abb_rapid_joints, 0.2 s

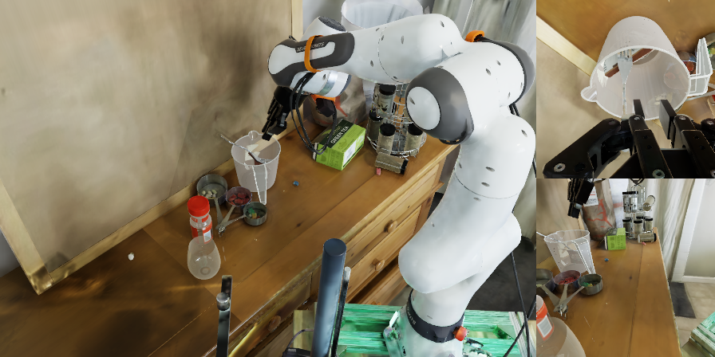R joints 32 0 4 -128 32 138 -79, 433 386 179, -4 42 -91, -100 -7 1, 22. Camera -651 330 1091, 71 3 -71, 5 -100 0
MoveAbsJ [32.1,0.2,3.7,-128.3,31.7,137.7,-79.3], vmax, fine, tool0;
g_MoveTo 22.3;

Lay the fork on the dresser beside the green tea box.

MoveAbsJ [32.2,0.6,3.5,-127.4,32.5,137.9,-80.3], vmax, fine, tool0;
g_MoveTo 21.6;
